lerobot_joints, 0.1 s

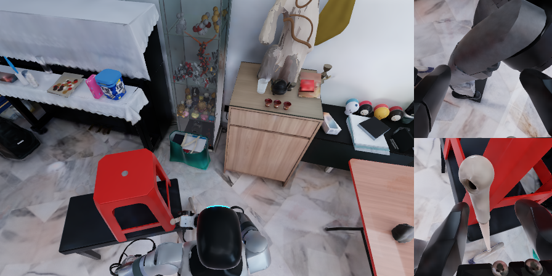R joints -60 2 115 45 50 -15 -11, 227 161 718, 30 80 -51, 91 -8 40, 45. L joints 11 57 -52 55 -33 -68 -49, 39 212 697, 13 -75 -65, -95 -28 13, 68. Camera -123 20 1797, 64 0 -77, 0 -100 0
{"right_j1.pos": -60.1, "right_j2.pos": 2.4, "right_j3.pos": 115.2, "right_j4.pos": 45.1, "right_j5.pos": 50.3, "right_j6.pos": -15.2, "right_j7.pos": -11.1, "right_grip.pos": 65, "left_j1.pos": 11.1, "left_j2.pos": 57.4, "left_j3.pos": -52.1, "left_j4.pos": 55.1, "left_j5.pos": -32.7, "left_j6.pos": -68.4, "left_j7.pos": -48.7, "left_grip.pos": 98}

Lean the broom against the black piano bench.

{"right_j1.pos": -63.2, "right_j2.pos": -3.3, "right_j3.pos": 115.9, "right_j4.pos": 32.4, "right_j5.pos": 50.3, "right_j6.pos": -12.5, "right_j7.pos": -16.4, "right_grip.pos": 65, "left_j1.pos": 11.1, "left_j2.pos": 57.4, "left_j3.pos": -52.1, "left_j4.pos": 55.1, "left_j5.pos": -32.7, "left_j6.pos": -68.4, "left_j7.pos": -48.7, "left_grip.pos": 100}
